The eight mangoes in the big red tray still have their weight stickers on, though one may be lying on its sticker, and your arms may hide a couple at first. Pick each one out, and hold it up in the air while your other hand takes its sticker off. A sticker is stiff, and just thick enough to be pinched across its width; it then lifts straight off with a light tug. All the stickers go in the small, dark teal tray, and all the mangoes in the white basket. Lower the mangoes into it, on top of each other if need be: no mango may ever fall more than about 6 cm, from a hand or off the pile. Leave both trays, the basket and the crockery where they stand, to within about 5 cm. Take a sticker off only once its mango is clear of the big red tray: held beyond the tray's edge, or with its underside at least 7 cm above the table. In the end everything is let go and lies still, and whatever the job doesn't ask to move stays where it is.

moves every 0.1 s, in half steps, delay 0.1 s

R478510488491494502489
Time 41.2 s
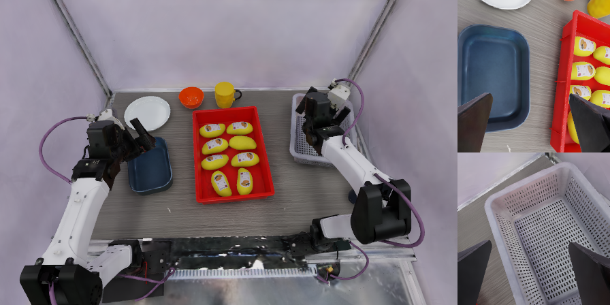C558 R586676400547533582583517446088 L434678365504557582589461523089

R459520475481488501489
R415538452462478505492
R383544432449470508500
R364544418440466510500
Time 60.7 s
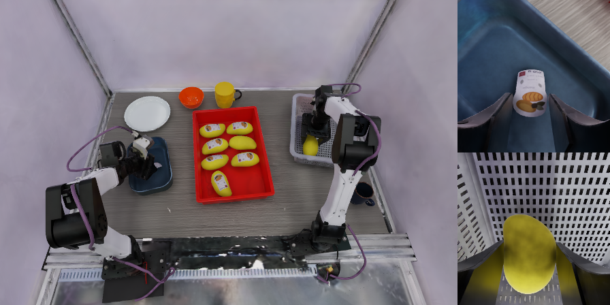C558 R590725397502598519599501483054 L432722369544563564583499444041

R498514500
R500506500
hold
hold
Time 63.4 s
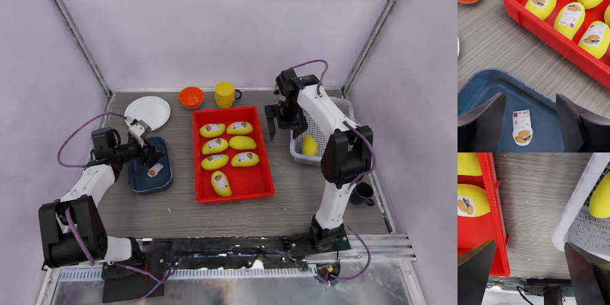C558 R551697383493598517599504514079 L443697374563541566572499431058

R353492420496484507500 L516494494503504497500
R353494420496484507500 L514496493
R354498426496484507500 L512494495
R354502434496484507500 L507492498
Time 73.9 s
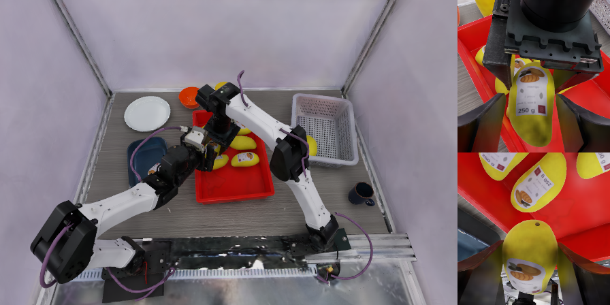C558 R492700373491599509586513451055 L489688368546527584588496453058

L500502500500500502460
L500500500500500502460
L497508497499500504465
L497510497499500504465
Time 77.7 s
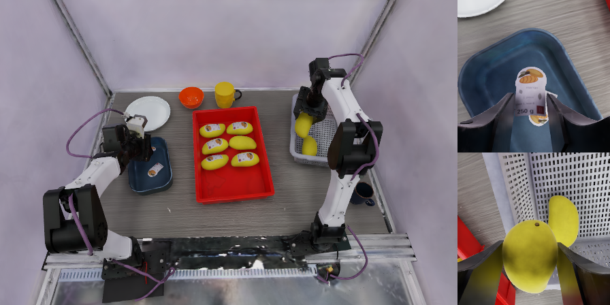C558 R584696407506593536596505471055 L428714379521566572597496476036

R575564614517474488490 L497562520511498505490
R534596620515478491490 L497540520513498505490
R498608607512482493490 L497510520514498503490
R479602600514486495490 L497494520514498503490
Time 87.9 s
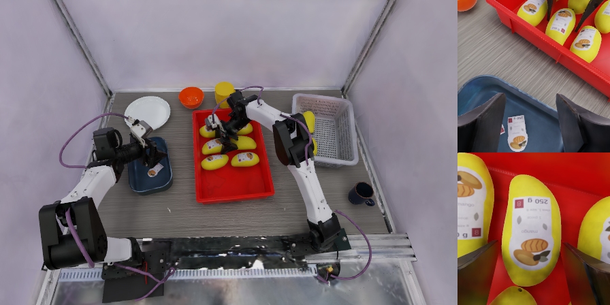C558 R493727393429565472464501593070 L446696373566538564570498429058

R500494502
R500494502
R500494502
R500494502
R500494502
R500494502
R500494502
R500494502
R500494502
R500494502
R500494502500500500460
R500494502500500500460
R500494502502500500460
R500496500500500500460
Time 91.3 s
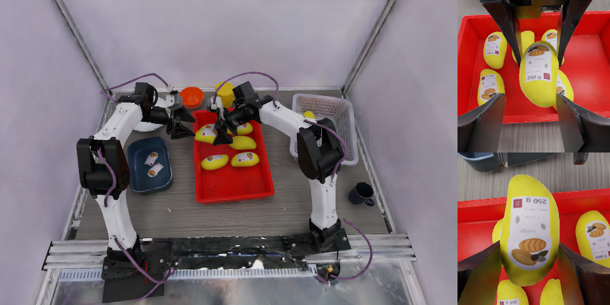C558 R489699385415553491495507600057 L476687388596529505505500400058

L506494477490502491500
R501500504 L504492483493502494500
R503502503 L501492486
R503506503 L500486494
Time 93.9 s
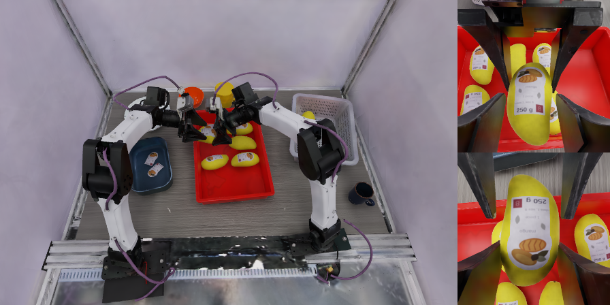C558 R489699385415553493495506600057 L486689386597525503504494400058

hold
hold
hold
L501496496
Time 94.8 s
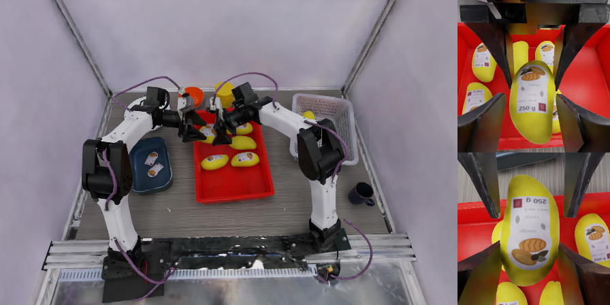C558 R489699385415553492495506600056 L486689386596527504506495400058

L500500498499502498460
L500502498499502498460
L500502500500500500465
L500502500500500500465
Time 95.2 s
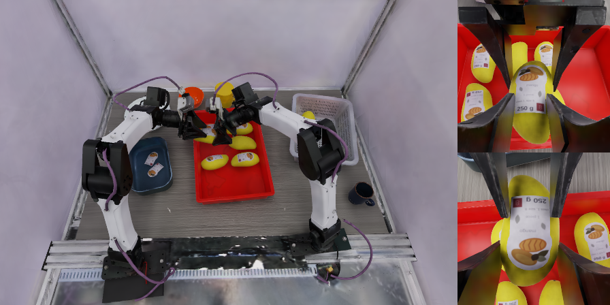C558 R489699386416553493495506600057 L486689386596526504505494400036

L500502500500500500465
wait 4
L502492500
L502482500
L500470502
L498458501
L477448502
L456442501
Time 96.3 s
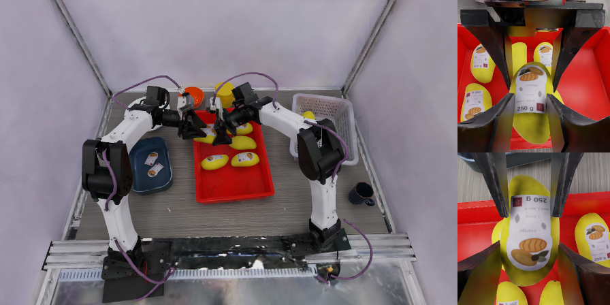C558 R489699385415553493495506600056 L486686386596526503505494400036

R525498508500510498490 L427454488501502502490
R550498515501520496490 L401470475499500506490
R601496525500542492490 L386512447494500515490
R646486543505562489490 L383550423488500522490
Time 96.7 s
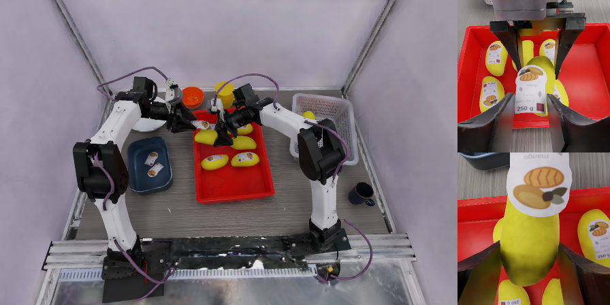C558 R493701384416554494499509600056 L473679386595530508507502400036

R673470560509576488490 L383580407487500528490
R678464569516580487490 L381590398487500534490
R676474571514580485490 L381590398493502537490
R676488565511580482490 L384582405499502539490
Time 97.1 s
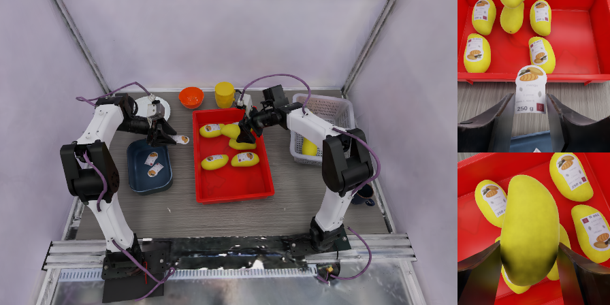C558 R520697391422558524533506594056 L455692374591542508511496401036

R680496562507582481490 L399582419501504535490
R685498559505582481490 L413584429500504531490
R688494557507584481490 L431586446500506527490
R690490556507584481490 L442590459500504525490
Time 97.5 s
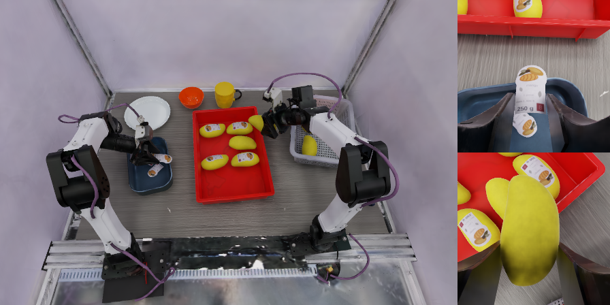C558 R546697399441563550565502576056 L442705363584553508512496401036

R691492554507584481490 L452592471503504521490
R691490552507584481490 L456596479503502519490
R694492551507584481490 L464578487504502516490
R695492551509584480490 L470564495503502513490
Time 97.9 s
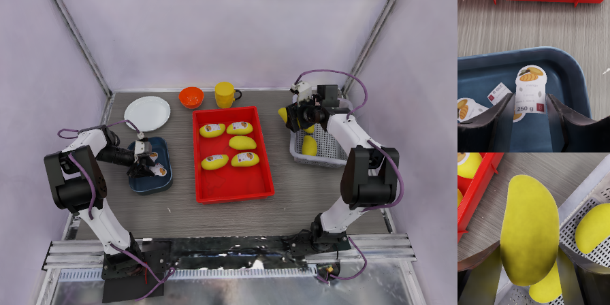C558 R573697405467567567588496547056 L437717359580560508512499401036

R694502557509584480490 L478542499500502508490
R693514563510586478490 L484532496497502505490
R665550564509578480490 L490524491493500502490
R640578560511570482490 L493522488491500502490
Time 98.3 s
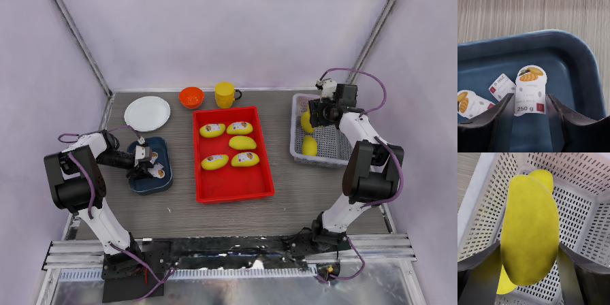C558 R595700410494569572598490518056 L435720360578562510511503401036

R602596552512556484490 L493520486489500501490
R578606542512546484490 L493518486489500501490
R557598527511536488490 L495516488490500500490
R545580519513528489490 L497510489492500500490
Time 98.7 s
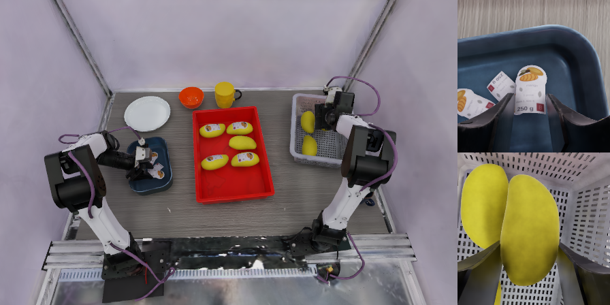C558 R607719415513570570599485497056 L434722359577563509511502401036

R535550517515520489490 L500504492494500499490
R531532518515516489490 L501498494
R527516515513514491490 L503496495
R526506513510514492490 L503496497
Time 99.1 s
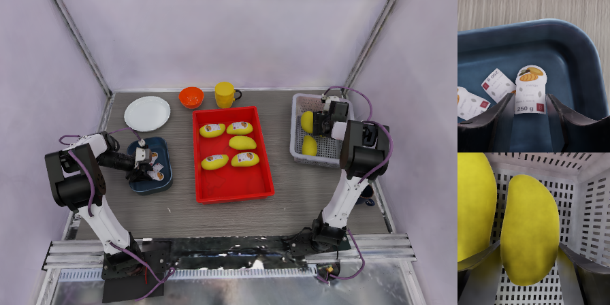C558 R608726417516567572598484493056 L434723359577563508510500401036

R524506504506514493490
R522506501506514493490
R523508500503514495490
R523508498503514495490
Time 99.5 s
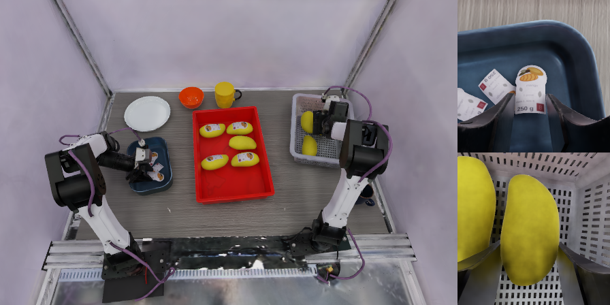C558 R609726418517565574598483492056 L434723358578563507510499401036

R519510497501512494490 L499498504
R516508496501510496490 L499498504
R511504497501506496490
R505504497 L499498504
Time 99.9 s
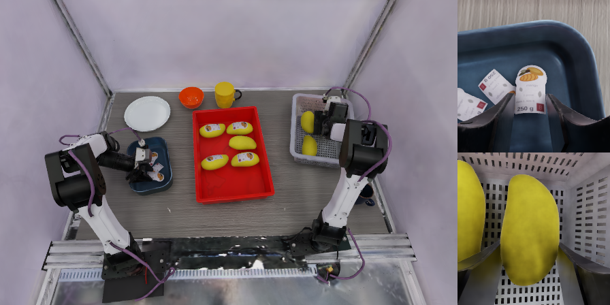C558 R611727418522564574597481487056 L434723358578563507510499401036

R503504497 L499498504
R501502496
R499504498
R499504498
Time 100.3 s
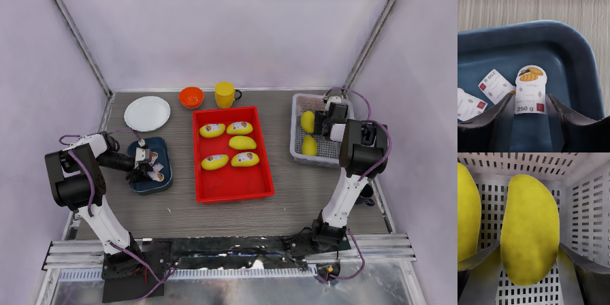C558 R611727418523563574597481486056 L434722358577563507511499401036

R499504498
R499502498
R499502498
R499504498
R499502498
hold
R499502498
R499502498
R499502498
R499502498
R499502498
R499502498498500501514 L502500500500500500523
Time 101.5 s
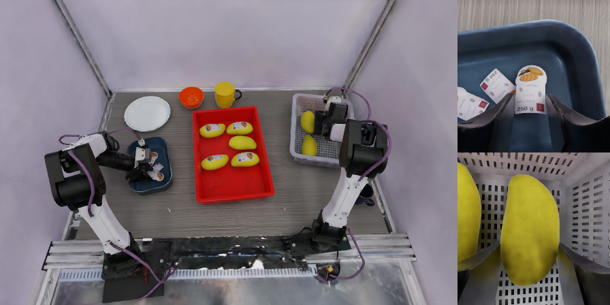C558 R611727418523563574597481486056 L434722358577563508511499401036

R499502498498500501512 L502500500500500500523
R499502498498500501512 L502500500500500500522
hold
R501496504
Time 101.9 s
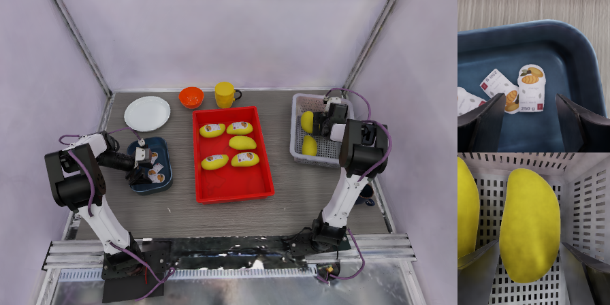C558 R611728417523565572597481486068 L434722358577563508511499401058

R500494506
R500494506
R496470507 L500476500
R492446508 L500452500
R481396510 L507420506501490496500
R470346513 L512396509504482493500
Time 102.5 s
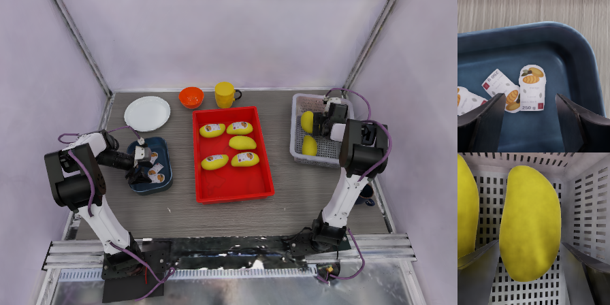C558 R611728416523568570597481487068 L434720359577563508511499401058

R454306511505490497500 L528390519508462485500
R437292505505484495500 L539394534512444476500
R406346472492464490509 L547416545514432470500
R383412442477446486509 L548436553513426466500
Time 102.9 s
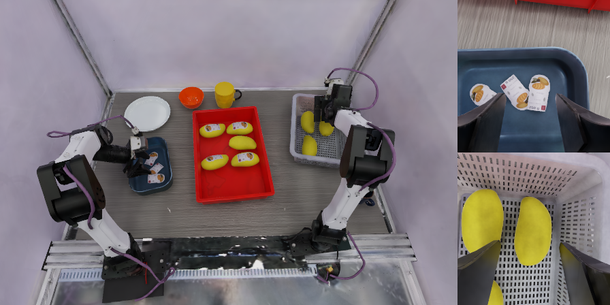C558 R604700420519564575598480493070 L437705361577558527532502405058

R363466422468432482507 L545446567517426465500
R353484420464424481500 L538442578521426466500
R353482422468420480500 L526442577523438473500
R353476422472418481500 L515444570522448479500
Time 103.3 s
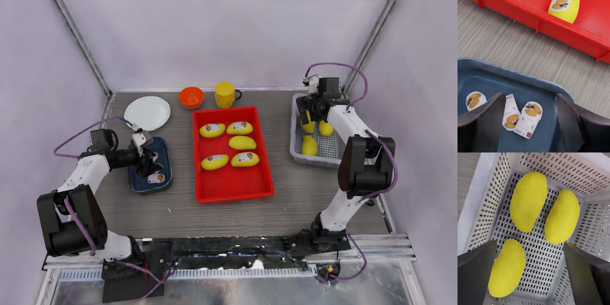C558 R586699411503574567594474524076 L444703364574548547556496417058

R356468425476418482500 L499452560519462488500
R357464429477420484500 L491464545517474496500
R357464429477420484500 L488474532515482500500
R358470425475420483500 L490482522514488503500
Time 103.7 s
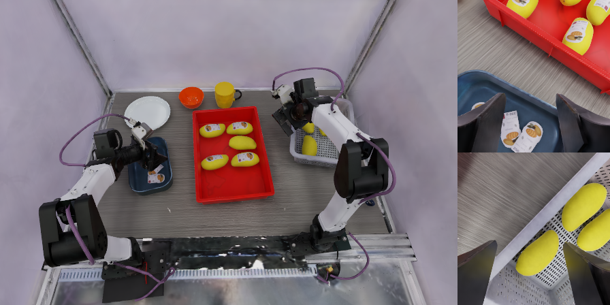C558 R561698399485585551571473566076 L446698371569540560568494427058

R362484424473420483500 L492486516512490503500
R365504421468420482500 L493488513511492505500
R374522419466422481500 L493488511511494505500
R378526420464422479500 L495486511511496505500
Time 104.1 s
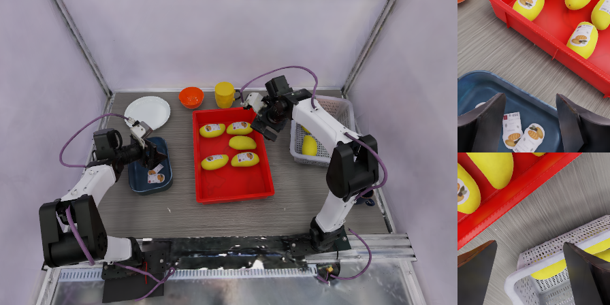C558 R541696392476590536542477588076 L446698371567540563570495428058

R384534421466420481500 L496488509509498504500
R389542425466420481500 L499496506
R412554433471430484500
R431558439473442485500
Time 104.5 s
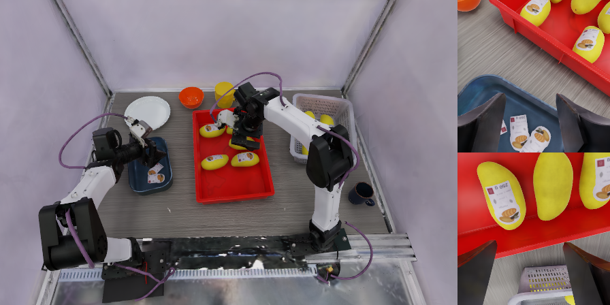C558 R522703383476596512504489599076 L445696373565538566571500430058

R461546457482462491500 L501504496
R480532474488478497500 L501504496
R491510485496488501500
R497500489497492503500
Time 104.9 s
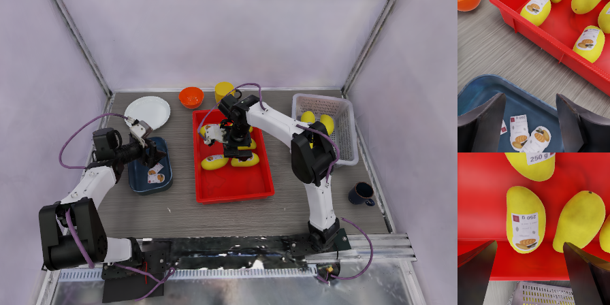C558 R516712378481598499485498599076 L445696373565538566571500430058

R497500489497494503500
R497500487495496503500
R497500487
R497498487
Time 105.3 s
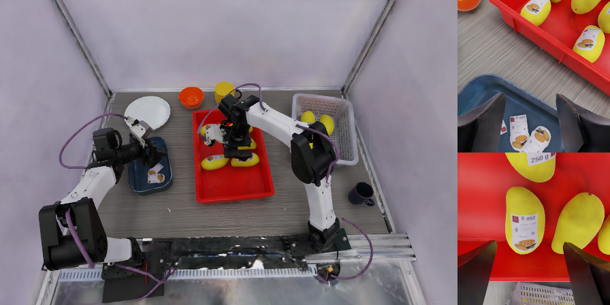C558 R516712378480598499483498599076 L445696373565538566571500430058

R499498489
R500498490
R500498492
R501496494
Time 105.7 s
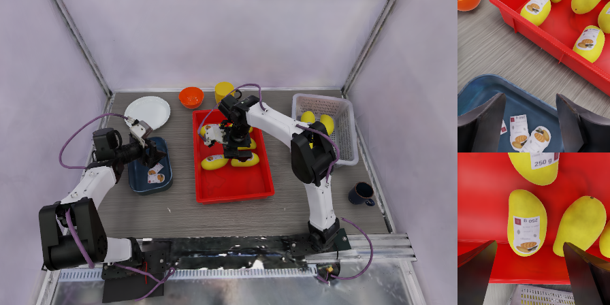C558 R515712377479598498482499598076 L445696373565538566571500430058

R501494496
R501494496
R501494496
R500494498
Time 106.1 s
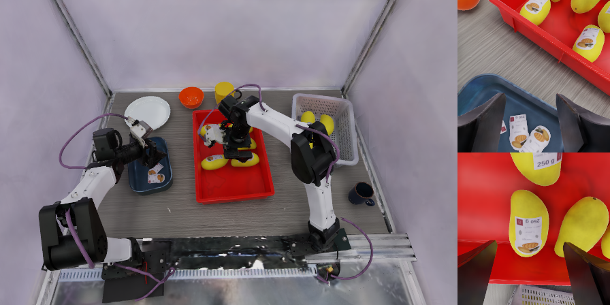C558 R516712376479598497482500598076 L445696373565539565571499430058

R502494499
R502494500
R500494502
R500494502
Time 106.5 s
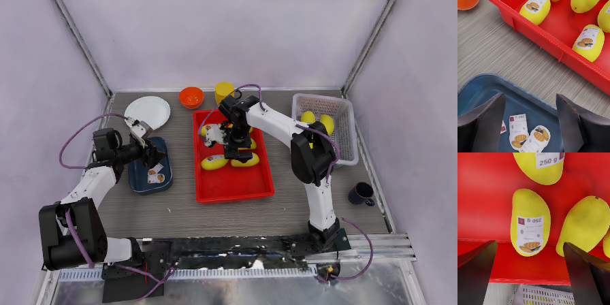C558 R516712376480598496482500598076 L445697373565539565571499429058

R500494502
R500494502
R500494502
R500496502
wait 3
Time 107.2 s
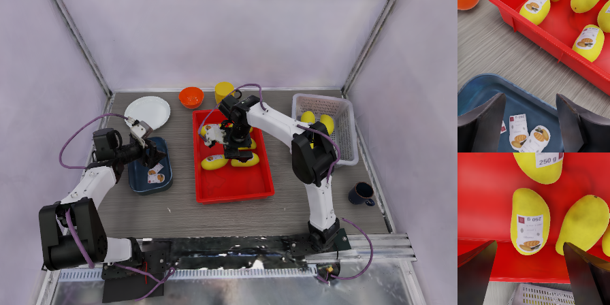C558 R516712376480598497482500598076 L445696373565538565571499429058

hold
R498524501500502498500
R497546503500504498500
R497562503
R499570506
R495570511
R493570513
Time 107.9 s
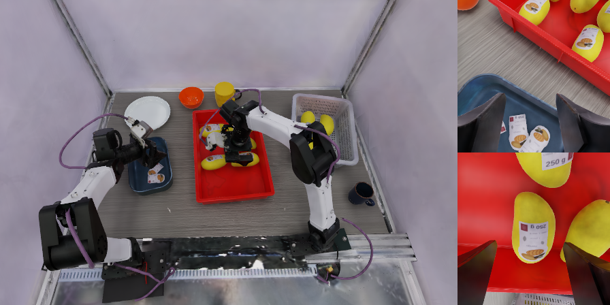C558 R517718375480598496482500598076 L445696373565538565571499429058

R493568513
R495570511
R498560510499506498500
R499552506497506495500
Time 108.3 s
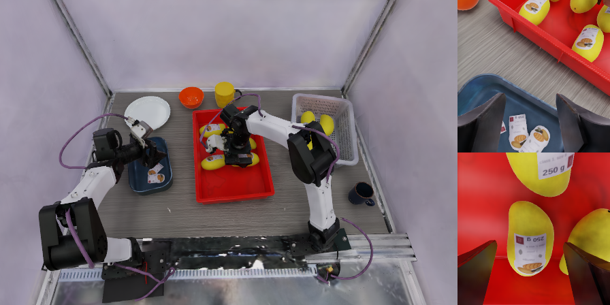C558 R516722376478598498482498598076 L445696373565538565571499429058

R499542504497504495500
R500538502497504495500
R501538502495504495500
R503538503495504495500
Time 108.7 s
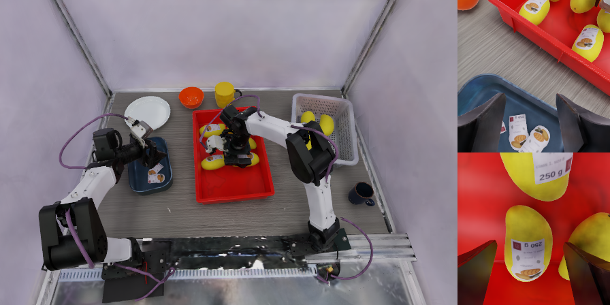C558 R515723377478598499483498598076 L445696373565538565571499429058

R504534501495504495500
R502520500
R501504502
hold
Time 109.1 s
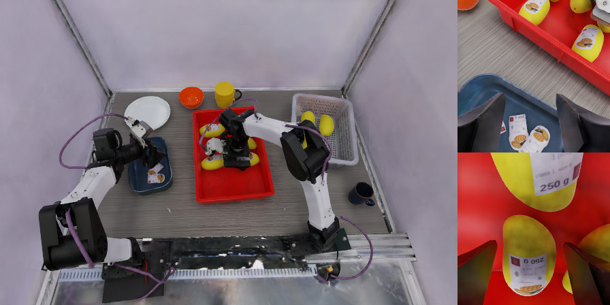C558 R516728376480598497484500599076 L445696373565538565571499429058

hold
hold
hold
R500498498500500500460
R500498498500500500460
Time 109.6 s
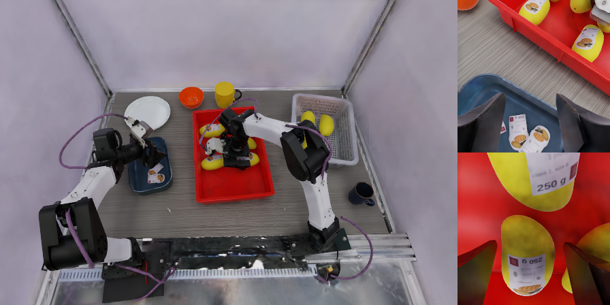C558 R516728377480598497485500599066 L445696373565538565571499429058

R500498498500500500460
R500498498500500500460
R500498498500500500460
R500498498500500500460
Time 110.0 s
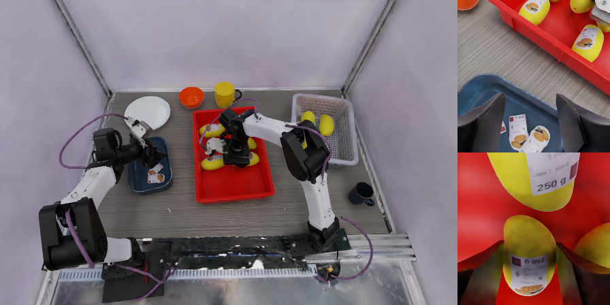C558 R516728377480598497485500599055 L445696373565538565571499429058

R500474498
R500450498
R498426500500516500490
R491402502500530502490
R481400510501552504490
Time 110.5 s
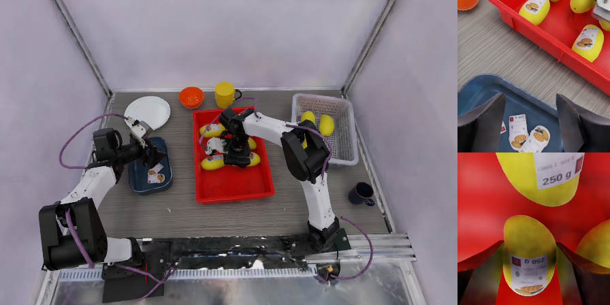C558 R516725376482598496489502599055 L445696373565538565571499429058

R478410507500568506490
R479426501499580506490
R480440497497586505490
R477442500497588505490
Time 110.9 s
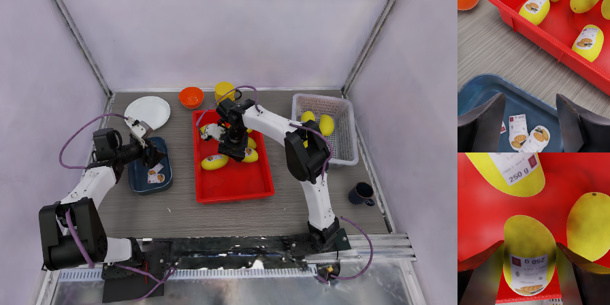C558 R513717377481598501522503597055 L445696373565538565571499429058

R474444506499590506490
R471448507499590506490
R474456506497590505490
R474464504495590505490
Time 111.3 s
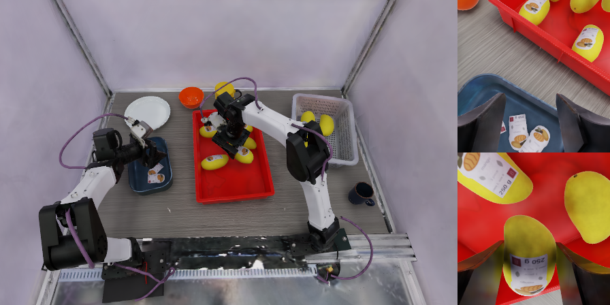C558 R510711378480598508555505583055 L445696373565538565571499429058

R476468504495590505490
R476474506493590502490 L520494495502496499500
R476478506493590502490 L542488488507492498500
R476480506493592502490 L583478473515484498500
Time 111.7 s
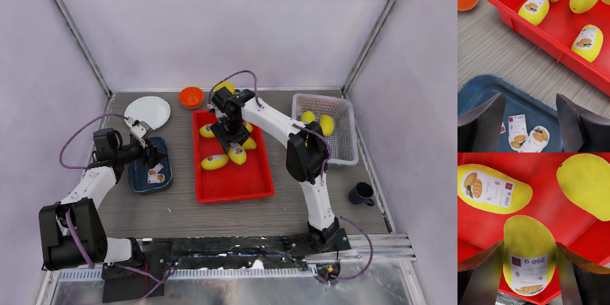C558 R507706378482597514584508554055 L447697372566538565570499429058

R478480505494592500490 L609466470522472495500
R478478507494592500490 L620454472528462495500
R477478509494592500490 L615446484531454491500
R480480507494592500490 L606444498532444489500
